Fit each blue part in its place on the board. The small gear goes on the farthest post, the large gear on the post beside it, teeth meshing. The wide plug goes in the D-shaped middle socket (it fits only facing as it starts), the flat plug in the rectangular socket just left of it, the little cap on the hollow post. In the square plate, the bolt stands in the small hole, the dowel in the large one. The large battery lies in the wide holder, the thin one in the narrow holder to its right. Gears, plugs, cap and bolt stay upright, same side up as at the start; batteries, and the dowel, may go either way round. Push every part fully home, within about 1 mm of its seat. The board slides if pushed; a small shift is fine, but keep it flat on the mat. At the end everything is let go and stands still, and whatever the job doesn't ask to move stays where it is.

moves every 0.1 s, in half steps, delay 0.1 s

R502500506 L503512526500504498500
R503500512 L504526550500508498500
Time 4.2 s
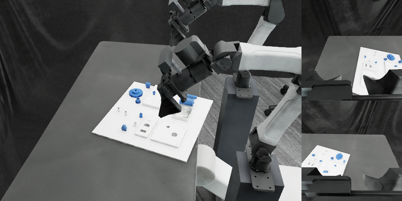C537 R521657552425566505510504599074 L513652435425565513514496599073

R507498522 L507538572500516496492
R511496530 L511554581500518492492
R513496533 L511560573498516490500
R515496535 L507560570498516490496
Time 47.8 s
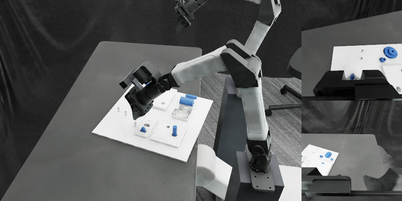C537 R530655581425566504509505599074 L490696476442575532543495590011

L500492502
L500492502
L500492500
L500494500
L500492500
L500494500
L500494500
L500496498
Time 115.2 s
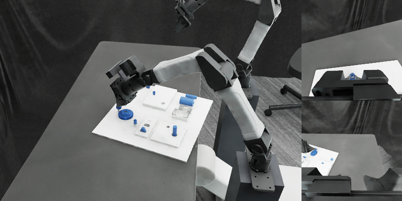C537 R530655581425566504509505599074 L472699498438567541550493586013

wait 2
L500504500
L500510500
L498510500498502500490
L498510500
L498506502498500498490
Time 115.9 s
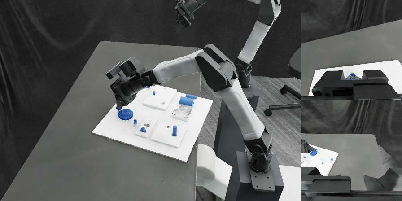C537 R530655581425566504509505599074 L472700498438567541550493586013

L498504502502498498490
L498502500498500500490
L496502500496502502490
L496502500498502500490
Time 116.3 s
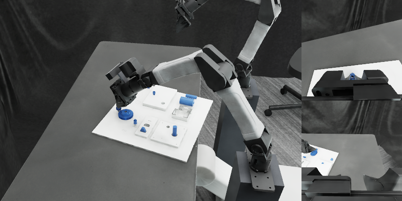C537 R530655581425566504509505599074 L471701498438567541550492587013

hold
hold
L498496500
L498496500
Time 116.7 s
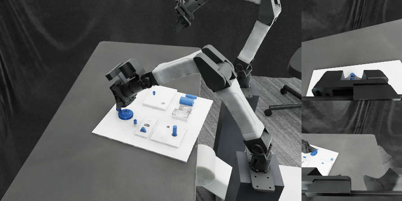C537 R530655581425566504509505599074 L471701498438567541550493586013

L498496500
L498496500
L498496500
L498494500
L498496500
hold
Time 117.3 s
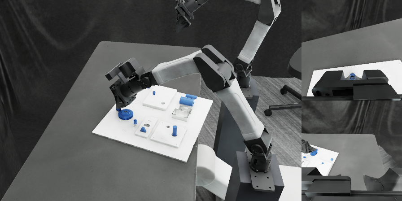C537 R530655581425566504509505599074 L471701498439567541550493586013

hold
hold
L500500500498498496490
L498500500496498492490
L498502500494498490490
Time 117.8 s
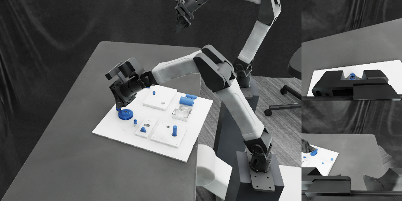C537 R530655581425566504509505599074 L471701498439568541550493586013

L500504500493500488490
L500506500493502488490
L500508500493506486490
L500510500495512488490
